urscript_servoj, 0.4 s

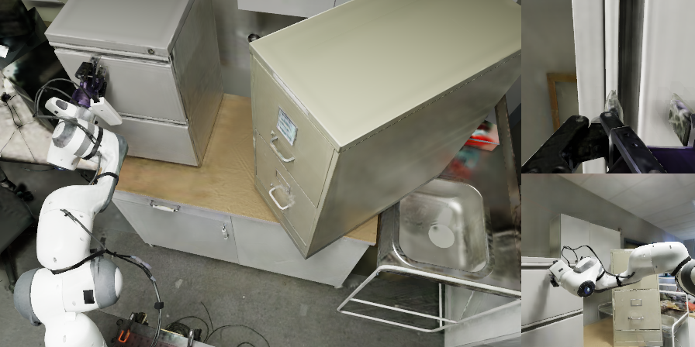R joints 5 19 21 -78 -140 151 44, 798 293 611, 97 8 22, 22 5 -97, 50. Camera 96 -424 1420, 49 14 -86, 28 -96 0
servoj([0.0935, 0.3288, 0.3612, -1.3664, -2.4355, 2.6425, 0.7610])
rq_move(110)

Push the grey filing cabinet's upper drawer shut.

servoj([0.1010, 0.2991, 0.3648, -1.4350, -2.5066, 2.5904, 0.8011])
rq_move(109)
